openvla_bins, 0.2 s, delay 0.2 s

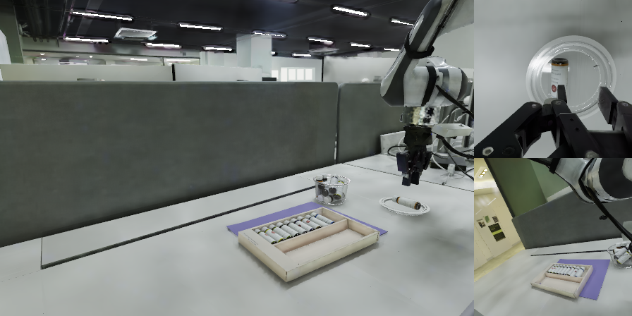R 519 69 825, -2 98 19, -89 7 -46, 34. Camera 354, -2 -97 -22

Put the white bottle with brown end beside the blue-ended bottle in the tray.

128 128 127 128 128 129 104
